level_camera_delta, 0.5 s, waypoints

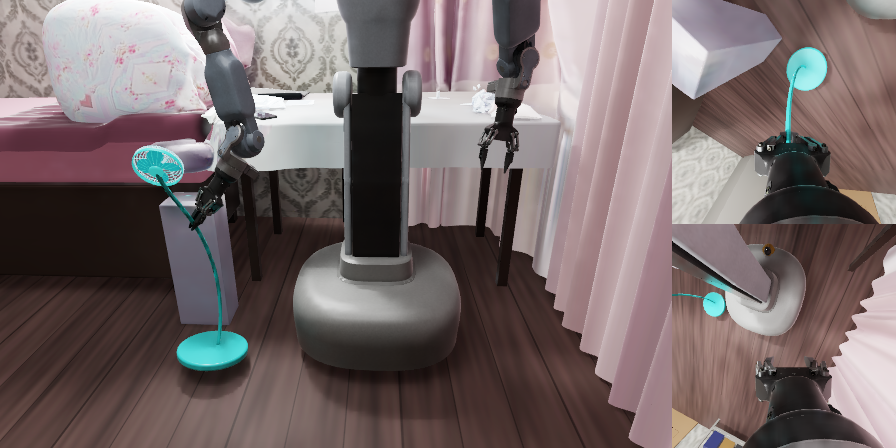R 430 410 1284, -17 96 -21, 96 22 20, 71. L -434 560 1275, -58 78 -23, 64 26 -72, 13. Camera 353, -1 40 91, 100 3 0

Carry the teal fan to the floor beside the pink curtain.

R500500500500500500499 L629500363500436500487
